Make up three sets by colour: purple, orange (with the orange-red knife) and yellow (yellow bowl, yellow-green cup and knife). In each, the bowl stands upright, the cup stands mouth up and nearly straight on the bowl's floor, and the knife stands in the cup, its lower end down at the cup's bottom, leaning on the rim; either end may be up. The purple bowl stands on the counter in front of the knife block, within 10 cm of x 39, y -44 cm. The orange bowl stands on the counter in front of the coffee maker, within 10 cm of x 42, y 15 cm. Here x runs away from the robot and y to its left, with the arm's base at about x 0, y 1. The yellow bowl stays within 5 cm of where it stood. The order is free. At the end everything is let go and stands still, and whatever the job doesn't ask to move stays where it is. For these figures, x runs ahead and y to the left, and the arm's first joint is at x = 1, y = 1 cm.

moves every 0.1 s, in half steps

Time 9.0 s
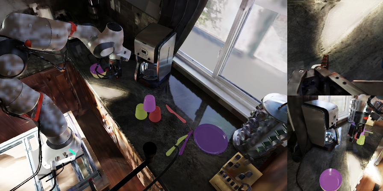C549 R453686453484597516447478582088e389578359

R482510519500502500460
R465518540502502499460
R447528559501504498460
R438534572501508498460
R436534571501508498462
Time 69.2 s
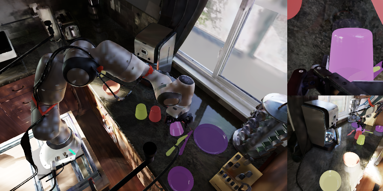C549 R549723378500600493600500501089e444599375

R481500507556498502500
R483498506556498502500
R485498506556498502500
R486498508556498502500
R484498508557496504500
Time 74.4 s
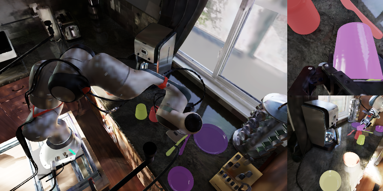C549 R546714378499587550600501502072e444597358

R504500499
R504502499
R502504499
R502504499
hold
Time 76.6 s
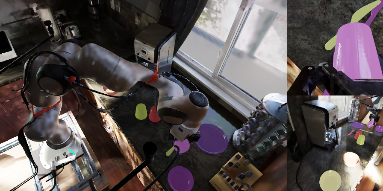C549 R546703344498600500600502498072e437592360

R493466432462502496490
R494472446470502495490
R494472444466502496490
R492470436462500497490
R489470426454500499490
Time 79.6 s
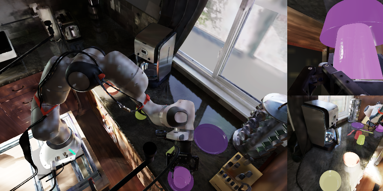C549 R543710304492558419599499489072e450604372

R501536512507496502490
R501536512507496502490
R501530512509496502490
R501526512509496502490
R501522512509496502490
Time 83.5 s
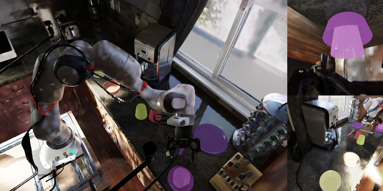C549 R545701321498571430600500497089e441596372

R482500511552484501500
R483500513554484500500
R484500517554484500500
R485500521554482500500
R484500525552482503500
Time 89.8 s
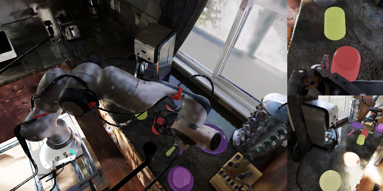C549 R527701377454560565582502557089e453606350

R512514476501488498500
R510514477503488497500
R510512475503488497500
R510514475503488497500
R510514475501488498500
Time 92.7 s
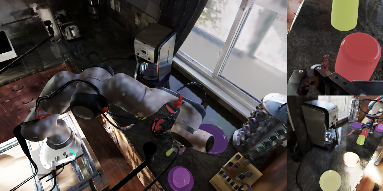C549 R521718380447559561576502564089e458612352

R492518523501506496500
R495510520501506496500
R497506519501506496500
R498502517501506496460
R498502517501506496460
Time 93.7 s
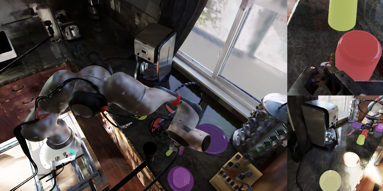C549 R520719382449560562578501563067e457611352

hold
hold
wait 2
R502474499
R502450499
R501450498
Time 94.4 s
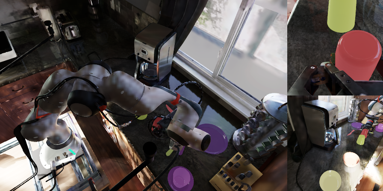C549 R521717383450560562578500563067e456610353

R498458499
R495472497
R493486498
R491492498500502506490
R491492498500502506490
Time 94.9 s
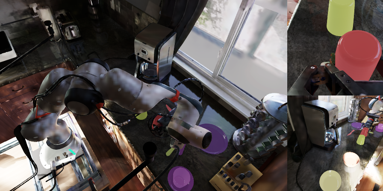C549 R521714383451561562578498563067e454608353

R493492498
R497492497
R499494496
R501494496
R501496498
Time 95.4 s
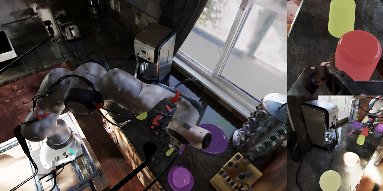C549 R520713383450560563578500562067e454607353

hold
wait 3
R508498508489500490490
R514494515477500483490
R519492524466500474490
R516488529456498468490
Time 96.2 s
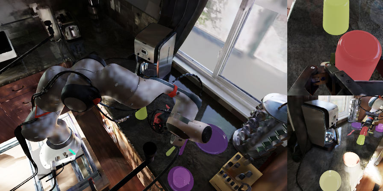C549 R524712385456568558580500561067e451604355

R511488528452498465490
R509488525451498463490
R507492519451498463490
R505494513451498463490
R507498513453500463490
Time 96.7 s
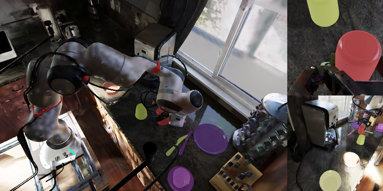C549 R528709391473589535580500560067e439594363

R507498513454500465490
R507500513454498465490
R510500514454498465490
R512502515453498463490
R513502517455498462490
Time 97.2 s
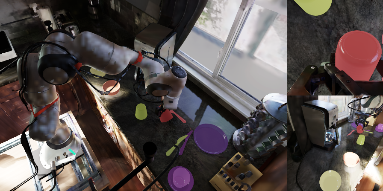C549 R530709395493599507581502559067e430588369

R511506518455498464490
R511506518457498464490
R511510518457496464490
R511514520457496464490
R512518522458496466490
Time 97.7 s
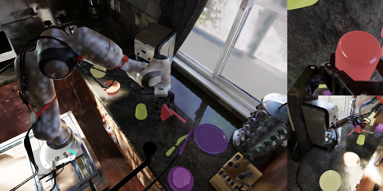C549 R531711398513597478582502557067e427588374

R512522524458496466490
R517528527458494466490
R519534524456494466490
R518538520459496471490
R519536518464496474490
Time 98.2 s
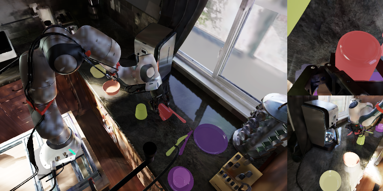C549 R530715401532583454582500557067e428590381

R525530516470496479490
R528524513478494485490
R528520511483494490490
R527518509486494493490
R525516510488494495490
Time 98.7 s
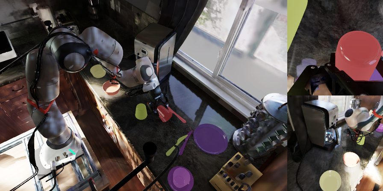C549 R531720401537576446583499556067e431593386

R524516512491492496490
R522512513493492496490
R520508513493492498490
R520506513495492497490
R521504515495492497490
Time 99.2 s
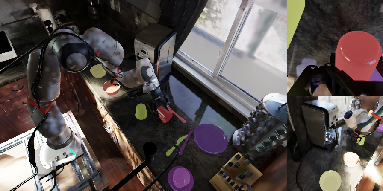C549 R531721401537575445583499555067e432594388

R519504516495492497490
R519504516496492499490
R516504514496492499490
R513504509496494499490
R507504504
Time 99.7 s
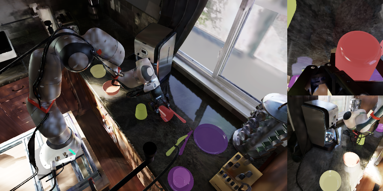C549 R533722403540573445581499558067e432596389

hold
hold
hold
R497498497
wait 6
R498498499501500502522
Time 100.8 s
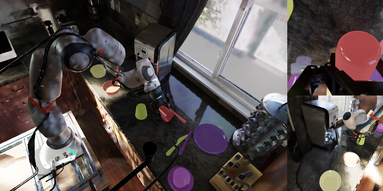C549 R534722403540573444581500559067e433596390

R498498499501500502522
R498498499501500502522
R498498499501500502515
R498498499501500502506
hold
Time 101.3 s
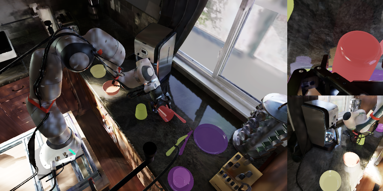C549 R534722403541573444581500559089e433596390

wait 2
R496500499
R496502499
R496502499
R496502499
R496502501513502509500
R496504501523502517500
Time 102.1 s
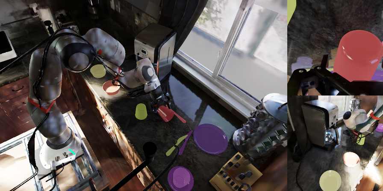C549 R533722402538575446581501558089e433595388

R501502502535500524500
R504500501542498526500
R504500501544498526500
R502500501544498526500
R500504506544498528500
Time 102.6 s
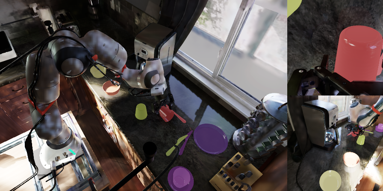C549 R534722401522592467582502558089e433593380

R498506509544498528500
R500506508542498526500
R504506507542498526500
R508506508542498526500
R513506509542498526500
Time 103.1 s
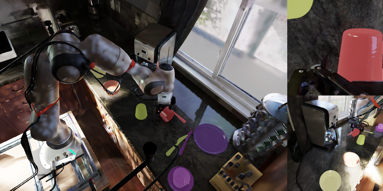C549 R532722401504600495581500559089e435592373

R512506507541498529500
R515510509541500531500
R517514510542500533500
R520516511542500533500
R521518511542500533500
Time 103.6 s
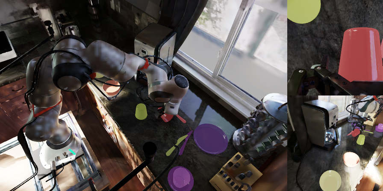C549 R531720401485597521581499559089e440595366

R521520511542500533500
R521520511542500534500
R523520508542502534500
R525520508539502531500
R525520508534502528500
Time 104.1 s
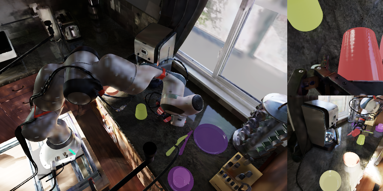C549 R531720401467583545580499560089e449602359

R523520508522502519500
R521520509512502513500
R517518510504502509500
R513514509502502508500
R510514506502502506500
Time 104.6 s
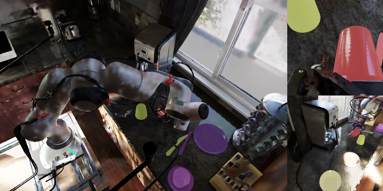C549 R533720402463578551580498560089e454607357

R509514502500504506500
R508516500499504504500
R506512500499504504500
R504508499
hold
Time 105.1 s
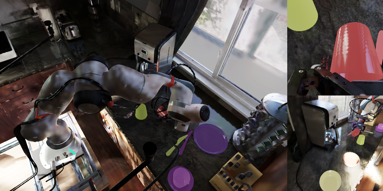C549 R534723402462577552580500560089e456609356

hold
R499496498
R498496499
R498498499
R496498499
R496498499
R496498499
R496498499
R496498499
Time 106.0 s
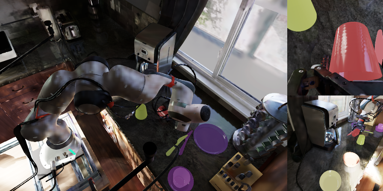C549 R534723402462577552581500559089e456610356

R496498499498500501460
R496498499498500501460
R496498499498500501460
R498500499500500500460
R498500499500498500460
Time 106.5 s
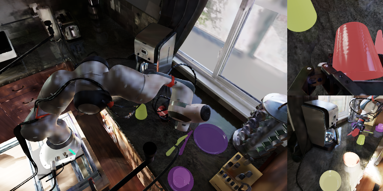C549 R534722402462577552581500559074e456610356

R496500499500498500460
R498500499499500498460
hold
hold
hold
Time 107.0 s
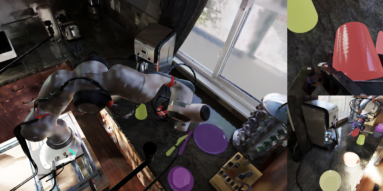C549 R534722402462577552581501559074e456609356

R502504499
R504474499
R504444499
R504446499
R498458501
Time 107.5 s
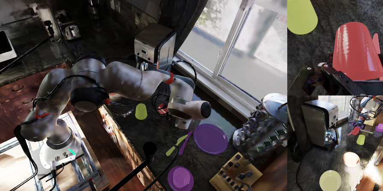C549 R535717402464578551581499559074e454607357

R494478500
R492494500
R494500500502500506490
R496500499
hold
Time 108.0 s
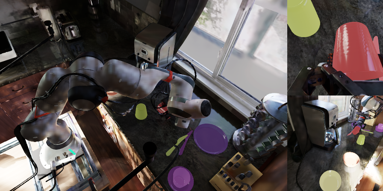C549 R533715402463578551580500559074e453605357

hold
R505500503
R507500502
R507500504
R507500504
R507502504
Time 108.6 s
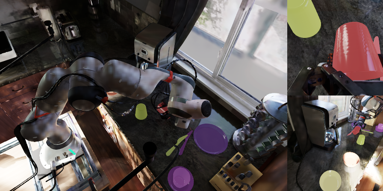C549 R533715402462577551581500559074e453606357

R505502503
R503502503
hold
hold
hold
